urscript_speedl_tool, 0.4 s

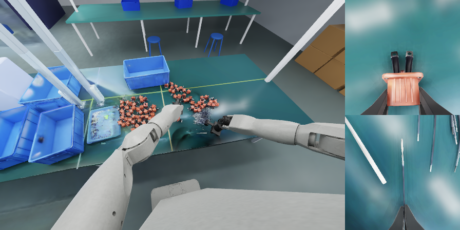R 339 838 377, -17 98 8, 46 1 89, 1. L 52 823 571, 5 90 43, 99 0 -12, 32. Base. Head -12 57. Camera 852, 1 84 55, 100 -2 0

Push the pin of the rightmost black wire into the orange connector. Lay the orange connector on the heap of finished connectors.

speedl(in_tool([0.005, -0.001, 0.003, -0.01, -0.48, -0.02]), a=5) # right
rq_move(255) # right
speedl(in_tool([0.000, 0.000, 0.000, 0.00, 0.00, 0.00]), a=5) # left
rq_move(255) # left
set_base([0.000, 0.000, 0.000])
set_head([0.00, 0.00])
